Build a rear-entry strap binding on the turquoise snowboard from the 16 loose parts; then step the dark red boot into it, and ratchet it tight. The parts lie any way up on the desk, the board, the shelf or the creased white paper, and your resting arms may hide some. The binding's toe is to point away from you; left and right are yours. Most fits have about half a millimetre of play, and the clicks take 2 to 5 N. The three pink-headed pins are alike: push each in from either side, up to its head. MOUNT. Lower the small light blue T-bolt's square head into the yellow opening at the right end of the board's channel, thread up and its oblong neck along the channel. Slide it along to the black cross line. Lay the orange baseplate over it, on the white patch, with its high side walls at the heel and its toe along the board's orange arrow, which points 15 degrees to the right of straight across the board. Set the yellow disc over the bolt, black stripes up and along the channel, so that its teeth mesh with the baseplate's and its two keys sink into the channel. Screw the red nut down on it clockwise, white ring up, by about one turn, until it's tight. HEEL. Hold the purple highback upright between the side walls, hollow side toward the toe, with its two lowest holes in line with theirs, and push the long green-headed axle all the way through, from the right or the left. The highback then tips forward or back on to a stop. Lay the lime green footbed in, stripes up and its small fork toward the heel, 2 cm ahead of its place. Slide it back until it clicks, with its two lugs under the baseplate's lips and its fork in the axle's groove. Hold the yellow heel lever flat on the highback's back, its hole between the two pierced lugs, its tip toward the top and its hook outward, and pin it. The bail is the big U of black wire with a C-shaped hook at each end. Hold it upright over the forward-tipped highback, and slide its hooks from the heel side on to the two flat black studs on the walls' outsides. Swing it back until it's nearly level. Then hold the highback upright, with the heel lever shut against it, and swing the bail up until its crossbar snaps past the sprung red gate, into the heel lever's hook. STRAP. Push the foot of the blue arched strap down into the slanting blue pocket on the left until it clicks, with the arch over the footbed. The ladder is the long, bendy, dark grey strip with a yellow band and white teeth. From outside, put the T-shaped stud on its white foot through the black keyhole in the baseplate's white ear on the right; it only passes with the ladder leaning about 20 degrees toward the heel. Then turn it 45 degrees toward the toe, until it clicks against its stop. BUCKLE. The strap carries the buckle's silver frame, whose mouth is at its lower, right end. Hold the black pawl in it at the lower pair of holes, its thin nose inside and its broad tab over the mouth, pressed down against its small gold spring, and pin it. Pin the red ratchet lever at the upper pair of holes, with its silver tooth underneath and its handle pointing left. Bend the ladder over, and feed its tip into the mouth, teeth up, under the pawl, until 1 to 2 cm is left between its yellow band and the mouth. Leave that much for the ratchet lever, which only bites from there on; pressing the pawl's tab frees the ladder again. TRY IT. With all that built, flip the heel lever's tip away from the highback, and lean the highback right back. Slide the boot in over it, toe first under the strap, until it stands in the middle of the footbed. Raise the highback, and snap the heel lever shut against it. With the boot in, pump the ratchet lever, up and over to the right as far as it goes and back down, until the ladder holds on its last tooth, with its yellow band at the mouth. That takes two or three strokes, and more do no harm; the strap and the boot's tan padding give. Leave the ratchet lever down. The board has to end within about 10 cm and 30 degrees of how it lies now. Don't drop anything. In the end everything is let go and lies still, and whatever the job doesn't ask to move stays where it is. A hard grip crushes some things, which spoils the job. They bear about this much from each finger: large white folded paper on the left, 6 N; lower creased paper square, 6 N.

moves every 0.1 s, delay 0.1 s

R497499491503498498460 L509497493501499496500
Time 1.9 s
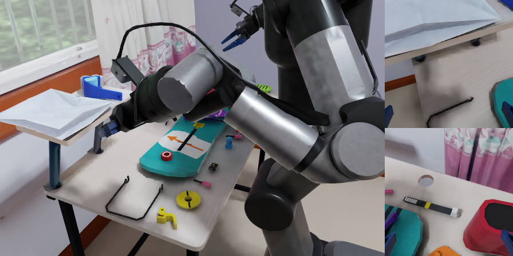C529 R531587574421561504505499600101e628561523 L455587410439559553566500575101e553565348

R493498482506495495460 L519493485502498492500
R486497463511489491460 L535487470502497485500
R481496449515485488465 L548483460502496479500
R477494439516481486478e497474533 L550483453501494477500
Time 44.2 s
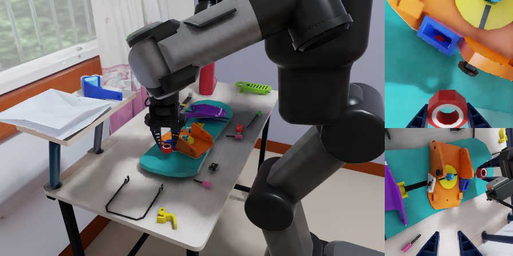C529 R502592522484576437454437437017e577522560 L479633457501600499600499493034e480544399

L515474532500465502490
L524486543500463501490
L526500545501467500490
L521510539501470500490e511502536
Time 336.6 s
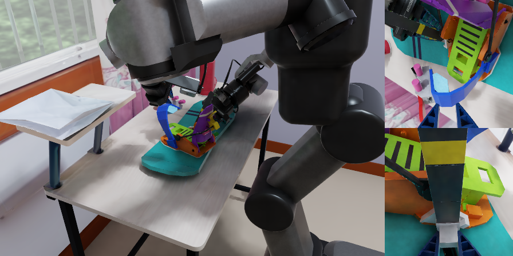C529 R501641500427545448432463564015e593557545 L482596463526575560473566430015e482522360

R499499498501500501490
R499500499500500500490
R499501499498500498490
R500501498501500502490
R501501497505500507490
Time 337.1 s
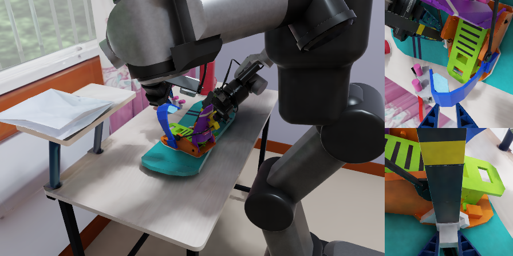C529 R501641500427545448432463564015e592556545 L482596463526575560473566430015e482522360

R501499497500501501490
R502498497495501494490
R500498498498499497490
R498498499501499502490
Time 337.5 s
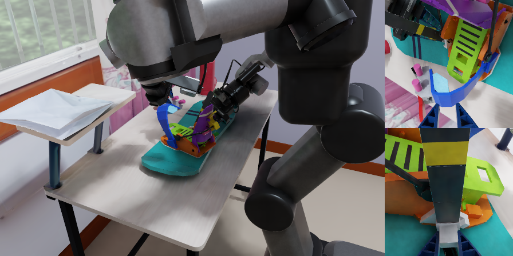C529 R501641500427546449433464565015e594557545 L482596463526575560473566430015e482522360

R498499499502499504490
R498501499502500504490
R499500499499500499490
R501499498495500494490
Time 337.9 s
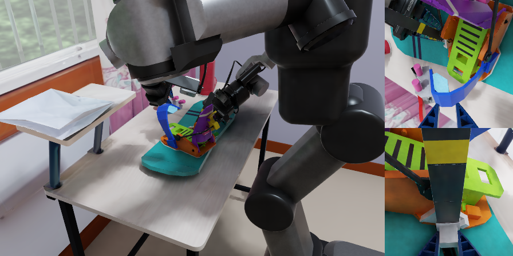C529 R501641500426544449433461563015e594557545 L482596463526575560473566430015e482522360

R500499498497500496490
R500499498
R500499498
hold
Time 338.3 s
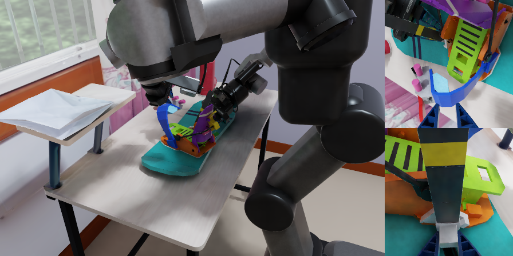C529 R501641500428546448432466565015e592556546 L482596463526575560473566430015e482522360

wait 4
R499499497501499502490
R498499495502499504490
R498499495502500503490
R498499495
R500500500
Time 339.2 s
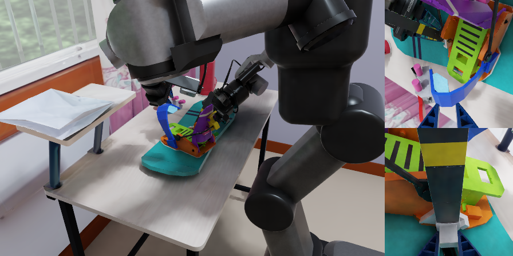C529 R501641500427546449433463564015e593557545 L482596463526575560473566430015e482522360

hold
hold
hold
hold
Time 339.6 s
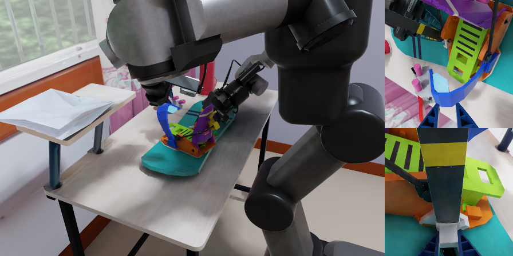C529 R501641500427545449433463564015e593557545 L482596463526575560473566430015e482522360

R500499498497500496490
R499499497494500492490
R499499498492499490490
R499498498490499488490
R500498498490499488490
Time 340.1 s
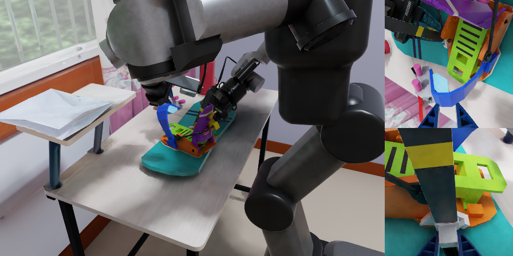C529 R501641499432549445429478567016e587553548 L482596463526575560473566430015e482522360

R500499498491499489490
R499499498492499490490
R499498498492499490490
R499498498496499495490
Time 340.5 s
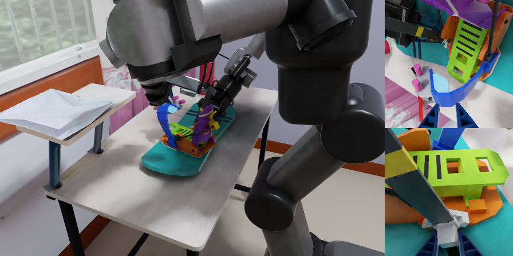C529 R501641499441551438427500569018e579549550 L482596463526575560473566430015e482522360

R499499498
R499499498
R499498498
R499498498
R499499498
R499499498
R499499498
R499499498503499503490
R499499498506499507490
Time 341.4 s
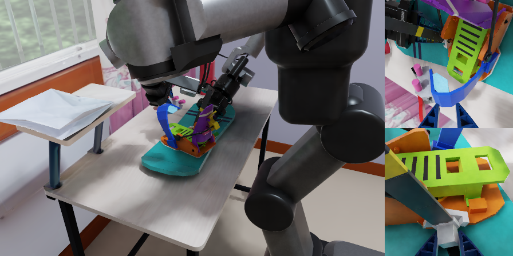C529 R501641499442552437427502568018e577548550 L482596463526575560473566430015e482522360

R499498498508499509490
R500499499509499509490
R501499499509498510490
R501499499509498510490
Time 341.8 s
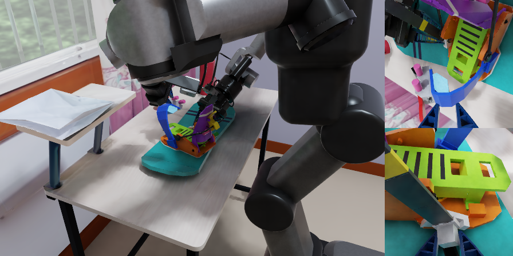C529 R501641499437552442426482565018e582550550 L482596463526575560473566430015e482522360

R501499499508499508490
R501500498506499507490
R500500497503499504490
R500500496
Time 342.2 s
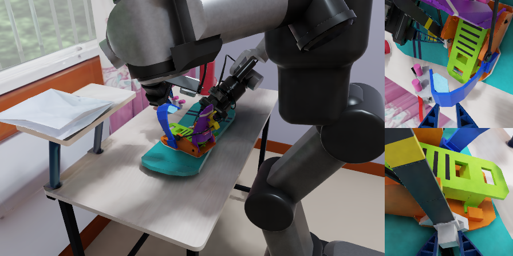C529 R501641499433551446427467560018e588552549 L482596463526575560473566430015e482522360

R499500496
R499499495
R499499495
R499499495
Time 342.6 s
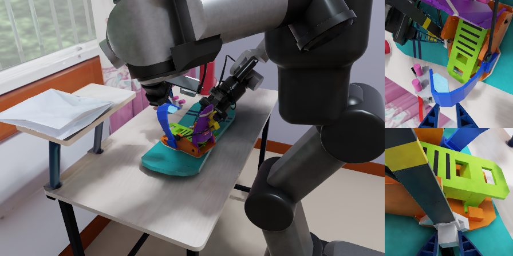C529 R501641499433551447427467560017e588553548 L482596463526575560473566430015e482522360

R499499495
R499499495
R499499495
R499499495
R499499495
R499499495
R499499496496500495490
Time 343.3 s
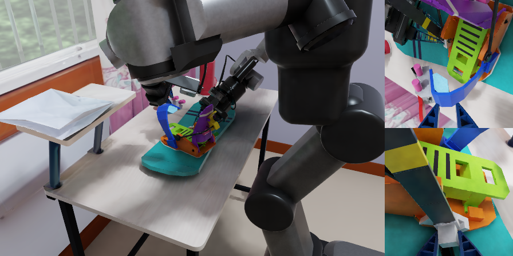C529 R501641499433551447427467560017e588552549 L482596463526575560473566430015e482522360

R499500497492500490490
R499500497490499488490
R499500497489499487490
R499499497489498486490
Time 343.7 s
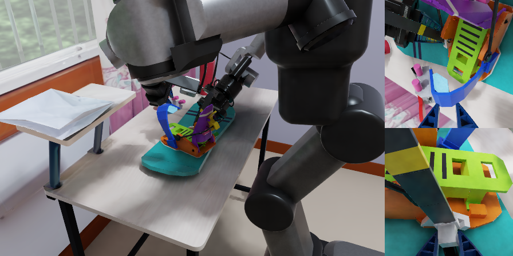C529 R501641499438553442425483564017e582549550 L482596463526575560473566430015e482522360

R499499497489498486490
R499500497490498486490
R499501497489499486490
R499500497490499488490e484506490
